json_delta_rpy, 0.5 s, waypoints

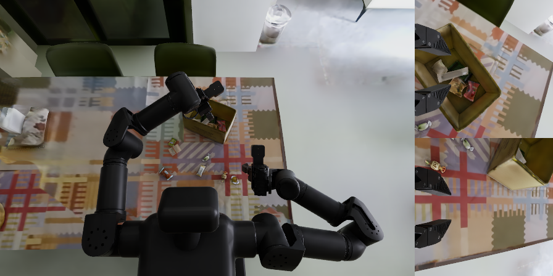R 288 -273 141, 42 -6 -90, -2 -100 5, 48. L 547 -66 198, 29 -16 -94, -85 -49 -18, 58. Camera 30 -44 1237, 34 -2 -94, -2 -100 1

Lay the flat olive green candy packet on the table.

{"right": {"position": {"x": 0.3, "y": 0.1, "z": 0.2}, "rotation": {"roll": 0.0, "pitch": -0.1, "yaw": 0.0}, "grip": 0.46}, "left": {"position": {"x": -41.8, "y": 98.7, "z": -13.1}, "rotation": {"roll": 2.3, "pitch": 8.1, "yaw": 19.6}, "grip": 0.61}}
